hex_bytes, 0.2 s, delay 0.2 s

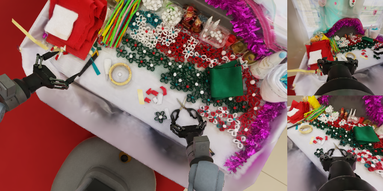R 162 861 -21, -6 79 61, 99 0 11, 93. L -265 732 166, 58 58 58, 69 3 -72, 103. Camera 868, 0 100 7, 100 0 0

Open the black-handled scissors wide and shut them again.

7F28077FE7FD7F57FF236800800800800800800000
